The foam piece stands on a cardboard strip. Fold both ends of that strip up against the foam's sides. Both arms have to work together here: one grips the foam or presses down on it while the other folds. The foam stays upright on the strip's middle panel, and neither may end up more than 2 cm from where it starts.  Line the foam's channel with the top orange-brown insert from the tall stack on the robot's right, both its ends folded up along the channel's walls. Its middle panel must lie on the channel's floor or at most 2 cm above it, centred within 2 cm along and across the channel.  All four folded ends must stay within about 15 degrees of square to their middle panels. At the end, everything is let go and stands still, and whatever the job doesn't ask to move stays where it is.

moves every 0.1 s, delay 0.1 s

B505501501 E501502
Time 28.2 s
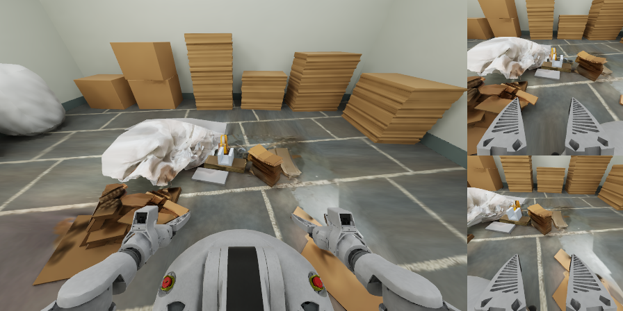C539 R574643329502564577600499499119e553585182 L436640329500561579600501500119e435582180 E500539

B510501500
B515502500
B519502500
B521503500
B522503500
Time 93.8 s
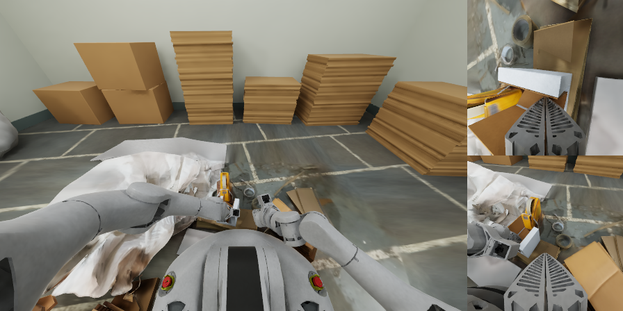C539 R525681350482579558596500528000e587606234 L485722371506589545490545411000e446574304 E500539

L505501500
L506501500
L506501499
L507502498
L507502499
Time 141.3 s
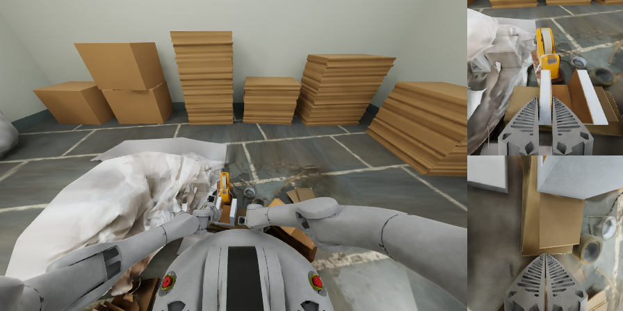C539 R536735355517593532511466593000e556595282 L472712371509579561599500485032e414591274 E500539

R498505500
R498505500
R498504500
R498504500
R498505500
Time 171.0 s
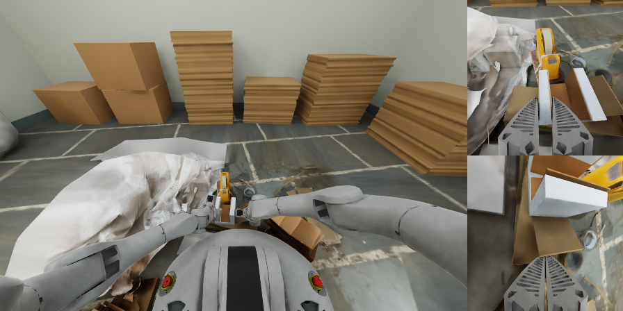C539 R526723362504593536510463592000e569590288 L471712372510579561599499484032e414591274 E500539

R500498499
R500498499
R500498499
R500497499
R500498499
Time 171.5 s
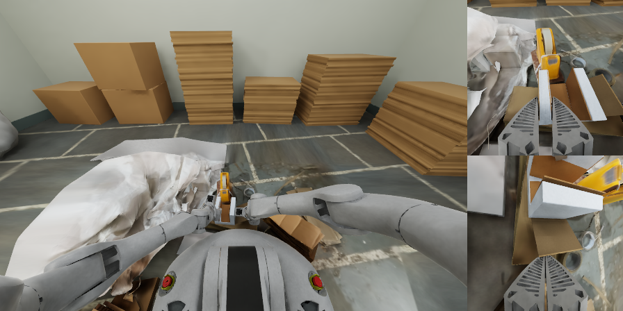C539 R525721362504593536510463593000e569590289 L471712372510579561599499485032e414591274 E500539

R500498500
R500498500
R498497499500500501500e503502498
R498498499e503502498
R501501495 L501501499
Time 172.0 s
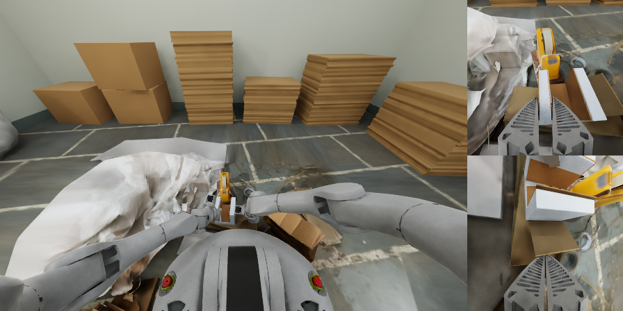C539 R524719364503593537511462592000e570589289 L471712372510579561599499485032e414591274 E500539

R501501495 L501501499
R499500497 L501501499
R499499498499500501500 L501501498
R498498498 L501501498
R499499498
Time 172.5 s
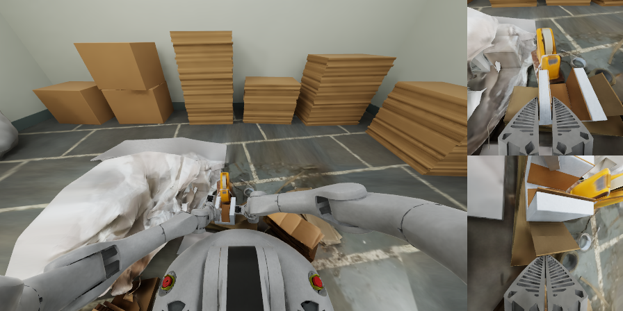C539 R523718363503593537511463592000e570589289 L471712372510579561599499485032e414591274 E500539

R498499499
R498499499 L502501499
R498498499 L502501499
R497498498499500501500
R498498498
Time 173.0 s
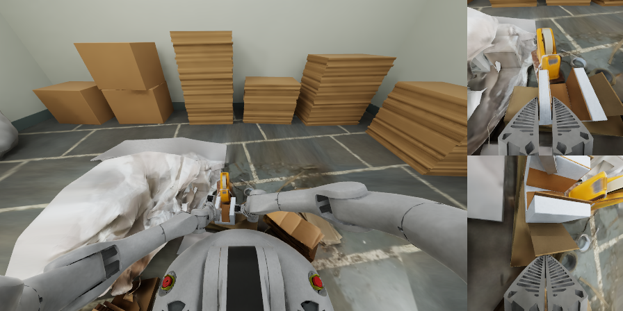C539 R522717364502593537511463592000e570588290 L471712372510579561599499485032e414591274 E500539

R498499498
R498499498 L501501499
R497498498500501501500 L501501499
R496498498 L502501499
R499500497 L502501499
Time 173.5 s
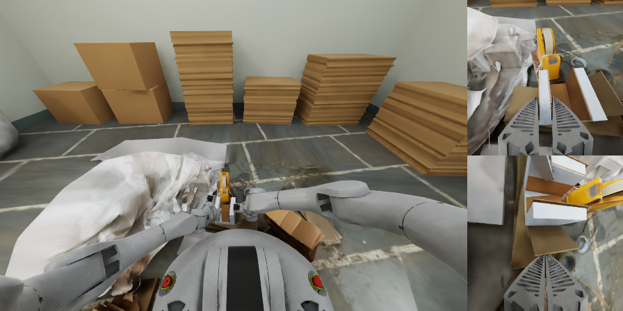C539 R520715364501593537512463592000e571588290 L471712372510579561599499485032e414591274 E500539

R499501497 L502501498
R498500497499500501500 L502501498
R497500497 L502501499
R497500497 L502501499
R497500498 L502501498
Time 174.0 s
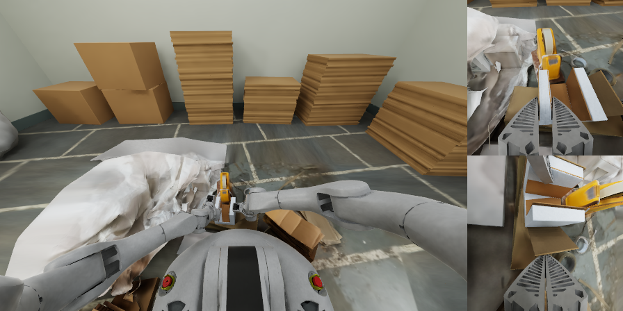C539 R519714364500593537513463592000e571588290 L471712372510579561599499485032e414591274 E500539

R496500498 L502501498
R495500498500500501500 L502501499
R495500497 L502501499
R495500497 L502501498
R498502496499500501500 L502501498
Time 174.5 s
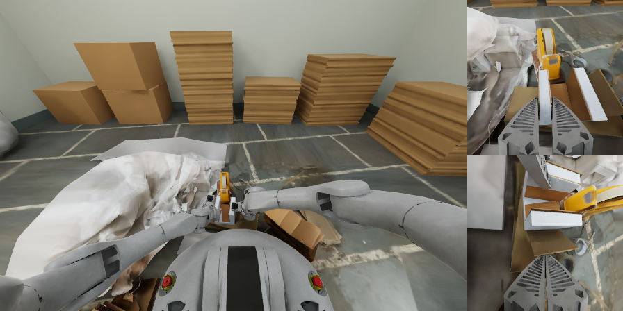C539 R517713365499593538513463592000e571588290 L471712372510579561599499485032e414591274 E500539

R497502496 L502501498
R496502496 L503501498
R495502497 L503501498
R494502497499500501500 L502501498
R496502496 L502501498
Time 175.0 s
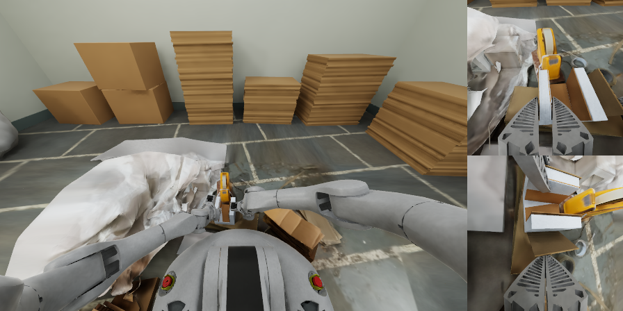C539 R515713365498593538513463592000e570588291 L471712372510579561599499485032e414591274 E500539

R496502496 L503501498
R495502496499500501500 L503501498
R495503497 L503501498
R495503497500500501500 L503501498
R496503496 L503501498
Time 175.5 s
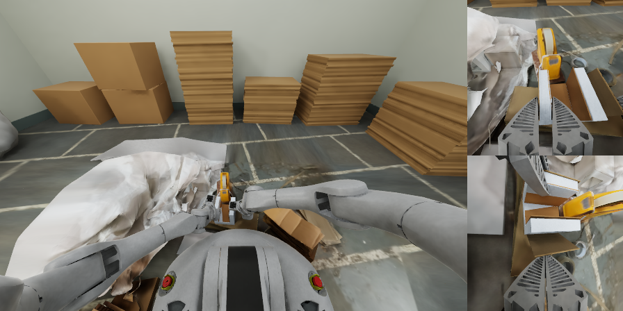C539 R513712365497593538514463592000e569588291 L470712372510579561599499485032e414591274 E500539

R495503496 L503501498
R494503496499499501500 L503501498
R494503496 L503501498
R496503496499500501500 L503501498
R497503497 L503501498
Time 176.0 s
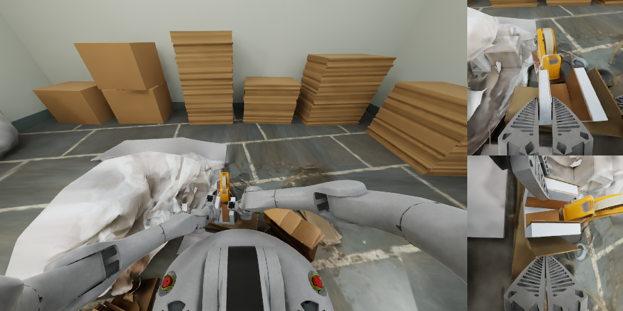C539 R511712365496592538514463592000e569588290 L470712372510579561599499485032e414591274 E500539

R496503497 L503501498
R495503497 L503501498
R495503496499500501500 L503501498
R495504496e500505496 L503501498
R497504496 L503501498
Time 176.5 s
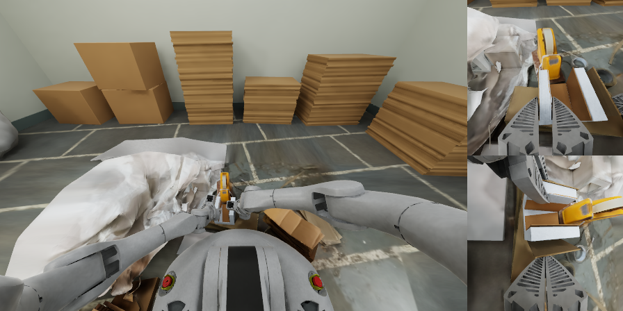C539 R508712366494592538515463592000e567588290 L470712372510579561599499485032e414591274 E500539

R498505495 L503501498
R497504496499500501500 L503501498
R496504497 L503501498
R497504497 L503501498
R498504497 L503501498
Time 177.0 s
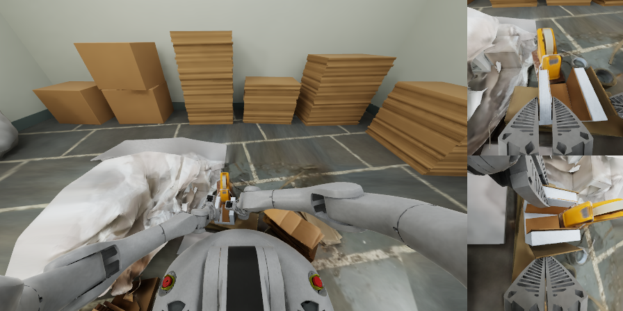C539 R507712366494592538515464592000e566589290 L470712372510579561599499485032e414591274 E500539

R496504497 L502501499
R496504497 L502501499
R495504497 L502500499
R495504497 L502501499
R496503497 L501501499
